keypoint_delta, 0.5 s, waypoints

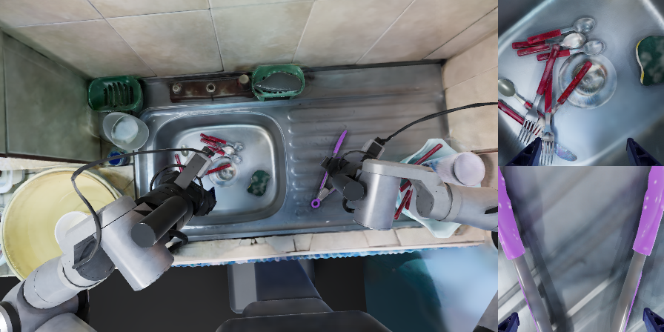R 269 731 17, 15 97 21, 81 0 -59, 87. L -118 619 -9, 21 93 31, 83 0 -56, 61. Camera 871, 0 100 5, 100 0 0

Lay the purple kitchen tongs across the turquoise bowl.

R499512500496501502504500497 L499499500497500503504500498
